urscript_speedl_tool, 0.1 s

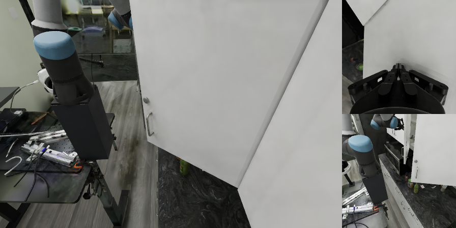R 22 252 904, 76 62 -21, 53 -77 -37, 1. Camera 1037, 0 64 77, 100 0 0

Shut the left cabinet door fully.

speedl(in_tool([-0.014, 0.032, 0.033, 0.02, -0.03, 0.03]), a=5)
rq_move(255)
